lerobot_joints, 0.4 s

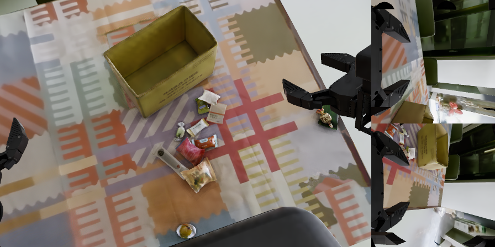R joints 29 -10 -35 -154 -5 67 44, 369 -346 148, 77 22 -60, 26 -96 -1, 108. L joints 16 11 27 -124 10 29 -37, 483 332 152, 93 -27 -25, -29 -96 -1, 108. Camera 151 2 793, 27 -9 -96, -33 -94 0
{"right_j1.pos": 28.6, "right_j2.pos": -10.2, "right_j3.pos": -35.1, "right_j4.pos": -154.4, "right_j5.pos": -5.2, "right_j6.pos": 67.4, "right_j7.pos": 43.5, "right_grip.pos": 100, "left_j1.pos": 16.1, "left_j2.pos": 11.3, "left_j3.pos": 27.1, "left_j4.pos": -123.6, "left_j5.pos": 10.3, "left_j6.pos": 28.6, "left_j7.pos": -36.6, "left_grip.pos": 100}

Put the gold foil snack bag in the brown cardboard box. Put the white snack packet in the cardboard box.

{"right_j1.pos": 29.5, "right_j2.pos": -10.5, "right_j3.pos": -32.1, "right_j4.pos": -155.6, "right_j5.pos": -4.0, "right_j6.pos": 66.6, "right_j7.pos": 41.3, "right_grip.pos": 91, "left_j1.pos": 21.6, "left_j2.pos": 13.1, "left_j3.pos": 23.6, "left_j4.pos": -127.1, "left_j5.pos": 8.1, "left_j6.pos": 23.6, "left_j7.pos": -32.6, "left_grip.pos": 100}
